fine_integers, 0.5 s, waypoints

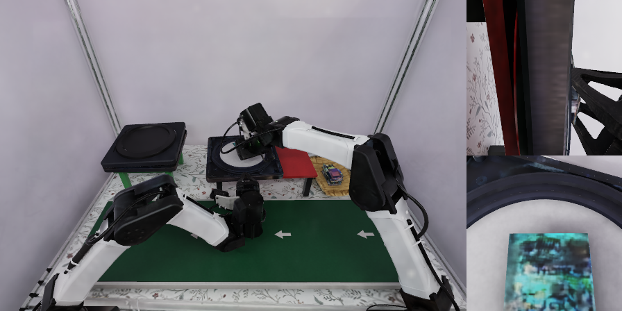R 482 -21 172, 65 30 -70, 42 -91 0, 49. L 363 -17 137, 100 8 1, 0 -2 100, 41. Camera -200 -4 667, 80 3 -60, 2 -100 -2
48167,-2112,17192,-26877,-5939,-11315,4896,36278,-1735,13672,11789,12546,12800,4136

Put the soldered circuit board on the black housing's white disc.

48167,-2381,17150,-27002,-5869,-11239,4569,36279,-1736,13670,11789,12546,12800,3693
